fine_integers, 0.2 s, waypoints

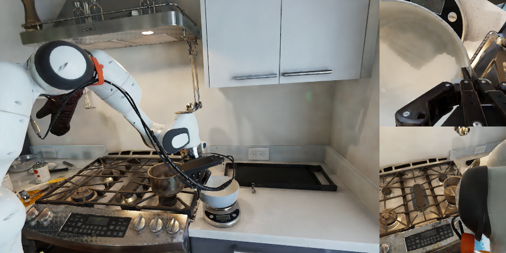R 612 -86 98, 9 -7 -99, -80 59 -11, 5. Camera -12 -566 587, 75 61 -25, 61 -79 -8
61245,-8569,9753,-13913,27601,-1511,465

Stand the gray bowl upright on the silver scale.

62030,-8738,9460,-13948,27442,-1632,3470
